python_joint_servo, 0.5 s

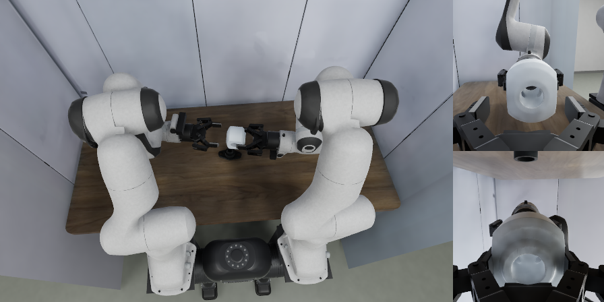R joints 4 20 -11 -150 94 87 -35, 386 -45 159, 17 99 0, -99 17 0, 67. L joints 5 28 1 -133 -75 84 117, 406 40 163, -17 -99 1, -99 17 -1, 85. Camera -190 35 1110, 48 -2 -88, -7 -100 -2
right.servo_j([0.063, 0.351, -0.190, -2.625, 1.636, 1.511, -0.610])
right.gripper.move(0.067)
left.servo_j([0.093, 0.488, 0.014, -2.320, -1.313, 1.464, 2.044])
left.gripper.move(0.085)

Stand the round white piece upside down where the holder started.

right.servo_j([0.065, 0.337, -0.191, -2.632, 1.636, 1.516, -0.604])
right.gripper.move(0.027)
left.servo_j([0.091, 0.481, 0.015, -2.331, -1.304, 1.471, 2.037])
